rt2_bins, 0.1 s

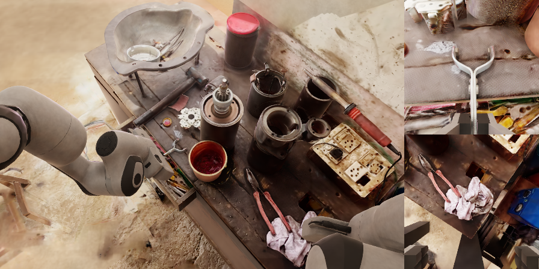R 324 -304 301, -1 -2 -100, 4 -100 2, 78. L 504 212 15, 36 -28 -89, -61 -80 0, 5. Camera 177 -44 912, 44 14 -88, 30 -95 0

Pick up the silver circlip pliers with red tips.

0 128 128 128 128 128 128 0 128 128 132 129 129 128 255
